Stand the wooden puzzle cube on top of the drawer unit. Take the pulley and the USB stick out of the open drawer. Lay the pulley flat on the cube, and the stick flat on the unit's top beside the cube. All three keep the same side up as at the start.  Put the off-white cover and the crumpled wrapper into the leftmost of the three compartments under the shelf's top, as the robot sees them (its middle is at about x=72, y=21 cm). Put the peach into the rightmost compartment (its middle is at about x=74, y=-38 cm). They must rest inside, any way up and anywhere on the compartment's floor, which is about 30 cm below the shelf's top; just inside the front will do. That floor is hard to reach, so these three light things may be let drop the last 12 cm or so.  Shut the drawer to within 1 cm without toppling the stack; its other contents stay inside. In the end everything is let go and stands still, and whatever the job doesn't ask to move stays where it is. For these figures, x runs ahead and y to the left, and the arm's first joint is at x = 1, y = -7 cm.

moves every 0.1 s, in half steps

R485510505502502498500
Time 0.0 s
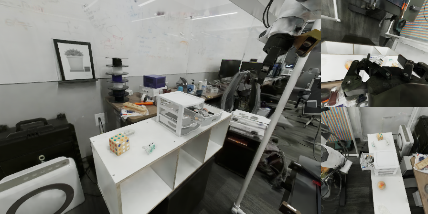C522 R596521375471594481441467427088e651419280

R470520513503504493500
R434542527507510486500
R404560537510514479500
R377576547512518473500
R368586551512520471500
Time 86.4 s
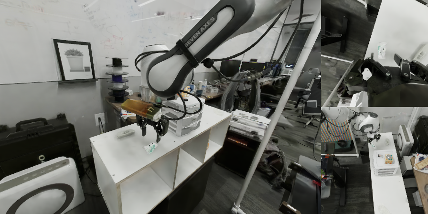C522 R493583365500600499416500555070e581455314

hold
hold
hold
hold
hold
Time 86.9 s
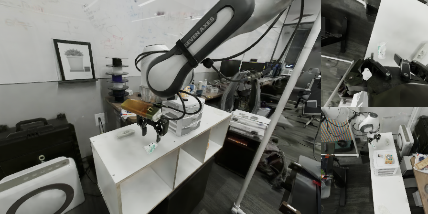C522 R493583365500600500417500556070e581455314

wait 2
R502514498500498500500
R500528498500494500500
R500546498500490500500
R496556499500486502500
R491554504501488504500
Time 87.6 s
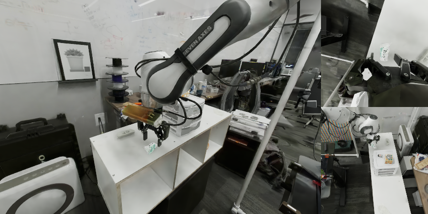C522 R495588364502600499416502554070e580457314

R487548507503490503500
R485538507503492503500
R484530510503492503500
R484518510503492503500
R484510510503492505500
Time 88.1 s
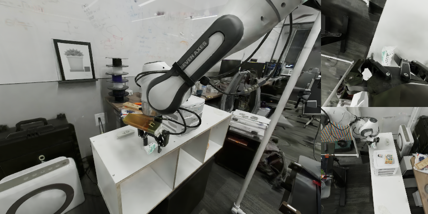C522 R495595363502600499415503553070e578461315

R484504512503494505460
R484500510503494503460
R486500509503494503460
R486502509503494503460
R490502508503494503460
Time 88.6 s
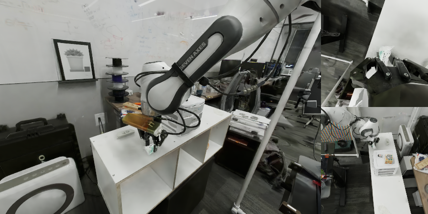C522 R494595364501600499415501552035e578461315

R493504506500496502463
R497504503500498502469
R498504502500498500469
R500504500500500500469
hold
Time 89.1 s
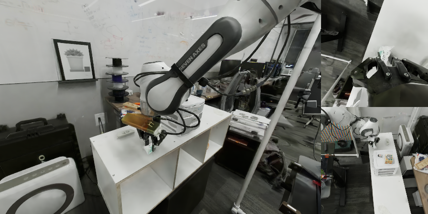C522 R493595364500600500414500551032e577462315

hold
hold
hold
R502486500
R502470500
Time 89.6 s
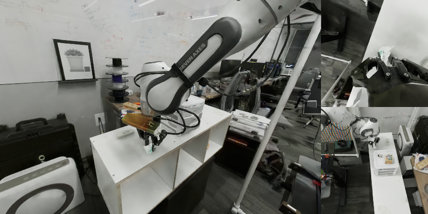C522 R493595365500600500414500551032e578462316

R503444495
R504418489
R509410484
R516412478
R522432477
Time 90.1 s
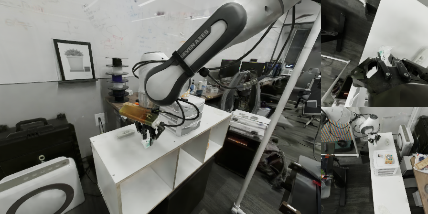C522 R490587365498600501414498550032e579458315

R528452478
R528468480497502495490
R529474481499502494490
R527474482499502494490
R525474484
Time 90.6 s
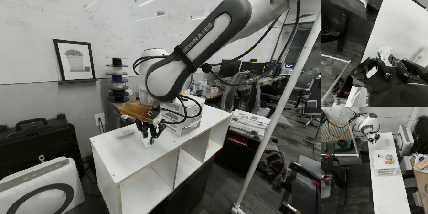C522 R491585364499600500414499550032e580456314

R521472485
R514478489
R508486492
R503496497
R500504502
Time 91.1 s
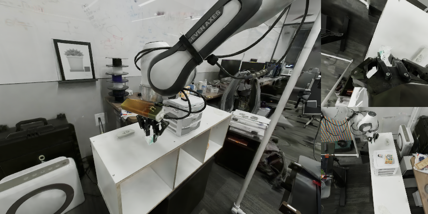C522 R494581361500600500414500551032e582453313

R499508504
R497508507
R495506507
R493504506
R493504506
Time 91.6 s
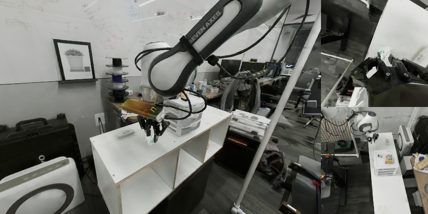C522 R494581362501600500414501551032e582453312

R493504504
R493504504
R493504504
R493504504
R493504504
R495504503
R497502503
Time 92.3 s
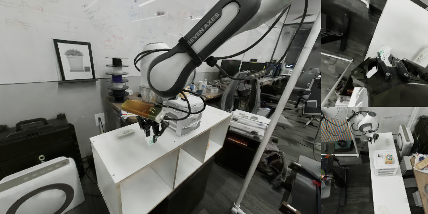C522 R494582362501600500414501551032e582453312

hold
hold
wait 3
R514500487499496504490
R525500474497494507490
R559500444497486513490
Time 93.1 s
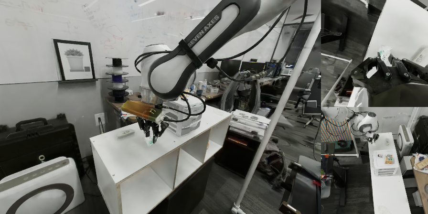C522 R493583362499600501414499551032e582453313

R590494415494480518490
R619490388493476524490
R638486374491474526490
R640512382494474528490
R635542395498474527490
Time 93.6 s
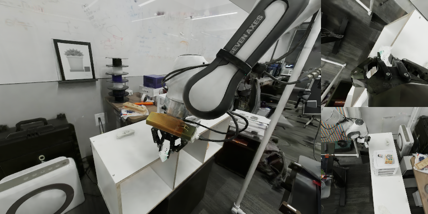C522 R508588346484599497409486538032e591444312

R606582432503480522490
R575614461506486517490
R542634485507492513490
R516650497507494513490
R501658506507494513490
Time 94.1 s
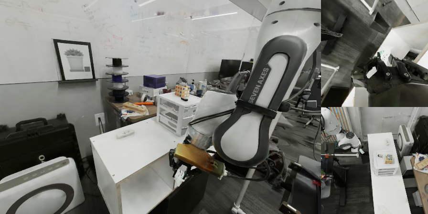C522 R520607340475597500408477531032e589451319

R493662516507494513490
R481660535509494514490
R467658548509494514490
R451640566522496516490
R437624579532500518490
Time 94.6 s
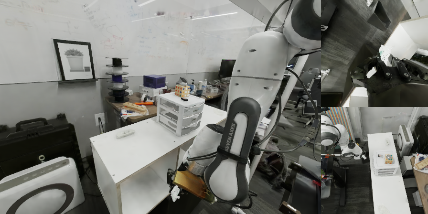C522 R519638346469595507409468527032e578481328

R421602589545502519490
R409586591551504518490
R400568595553504517490
R393556599553504517490
R399548600549506516490
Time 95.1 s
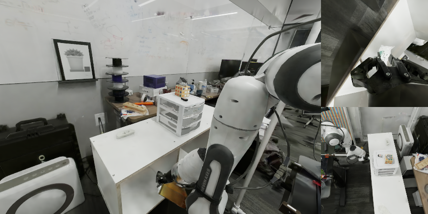C522 R506651363462586534413454518032e567507315

R407546600547506516490
R428540583538504514490
R444538563529502510490
R468532540516500507490
R483522526509500504490
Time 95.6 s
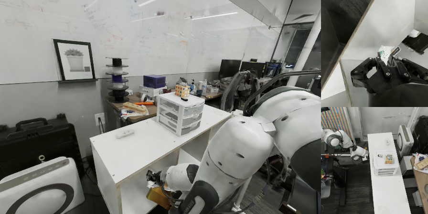C522 R494656374457575551417446510032e566527302

R494516522502502502529
R503508522502504500529
R506506519500504500529
R509508514500504498521
R510508510498504498512
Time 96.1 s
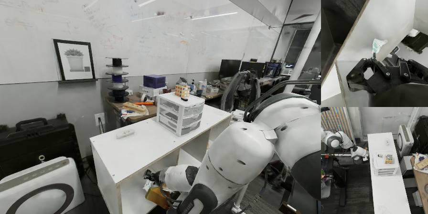C522 R493657376456573552418444509059e568531302

R510508508
R508504507
R505502505
hold
hold
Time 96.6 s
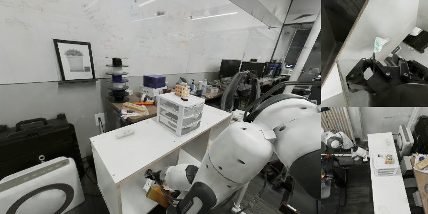C522 R494657377457574552417445510061e568532302

R499500494
R497500495
R497498497
hold
hold
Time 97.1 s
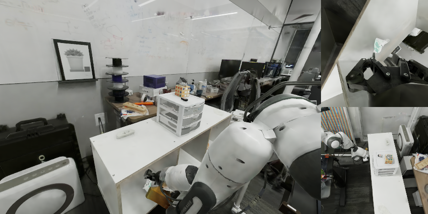C522 R494658376457574552418444510061e568531303

R510490490495498497500
R520482477491498496500
R542462450478496493500
R562440427467494491500
R582420405458492487500
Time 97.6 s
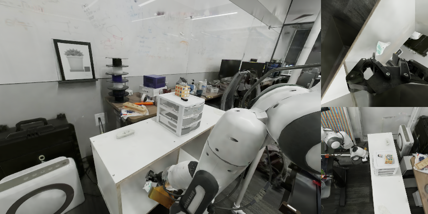C522 R497657371457579543416447514061e568522310

R594404387451492484500e512280594
R602388376447490481500e534272593
R610382368444490479500
R611372371446496477500
R609360378449502474500
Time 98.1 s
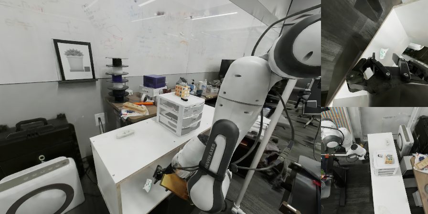C522 R507641356461591516412458523061e574491325

R596348393463512471500
R584340406475520471500
R570334419483526469500
R559332432489530468500
R551330450493534467500
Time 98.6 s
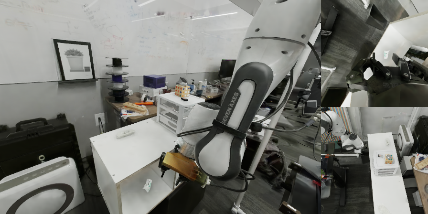C522 R513617345474596505410474534061e579462319

R543328464493536469500
R522338487491542475500
R502350508486546485500
R474396542481548498500
R448436571477550509500
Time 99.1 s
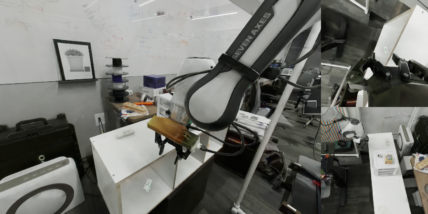C522 R508587345485599502417486555061e587442301

R430476593478548513500
R418500602477544515500
R406516604475544518500
R398524604474544522500
R393526603472544522505
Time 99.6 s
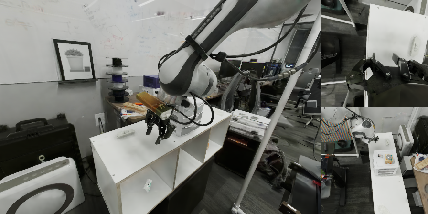C522 R493581365470595494437485576061e586449312

R391524603472544522505
R390522606472542522506
R388522606474544522500
R396522596476540520500
R404524586477538517500
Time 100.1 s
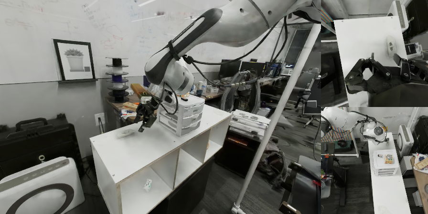C522 R474581384453588490457487589067e582464324

R424526564480530512500
R440526546484524510500
R460524525487518505500
R475522509490514500500
R485520499491510498500
